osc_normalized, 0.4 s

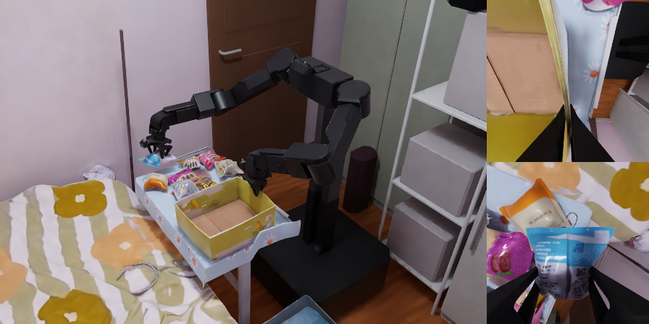R 573 -396 93, 19 8 -98, 34 -94 -2, 63. L 368 91 109, 1 0 -100, -100 -4 -1, 6. Camera 1211 1250 1241, -46 -68 -56, -83 56 0

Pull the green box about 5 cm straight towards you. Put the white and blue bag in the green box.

[-0.005, 0.007, -0.003, 0.000, 0.000, 0.000, -0.22, 0.003, 0.001, -0.003, 0.007, -0.010, -0.001, 0.94]
